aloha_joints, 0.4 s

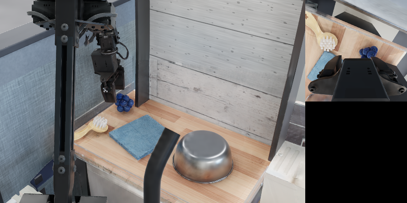R joints 34 31 -9 -6 68 -77, 339 215 70, 4 -11 -99, 92 40 -1, 50. Camera -194 -283 522, 67 50 -55, 60 -80 0
[0.588, 0.534, -0.157, -0.104, 1.181, -1.349, 0.99]

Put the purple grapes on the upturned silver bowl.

[0.573, 0.621, -0.276, -0.106, 1.215, -1.367, 0.99]
